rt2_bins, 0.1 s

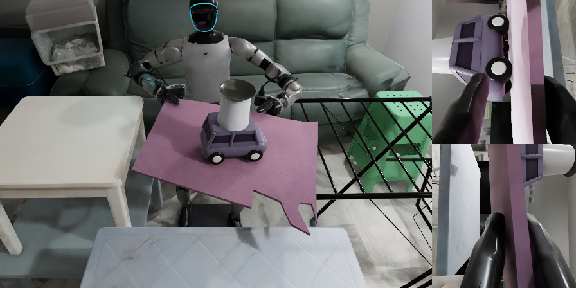R 311 -104 960, 79 61 3, -2 -3 100, 14. L 363 194 951, 69 -72 -1, -1 0 -100, 42. Camera 1391 22 1651, -78 1 -63, 1 100 1

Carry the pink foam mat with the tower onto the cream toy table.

0 128 128 128 128 128 128 255 128 128 128 128 128 128 121
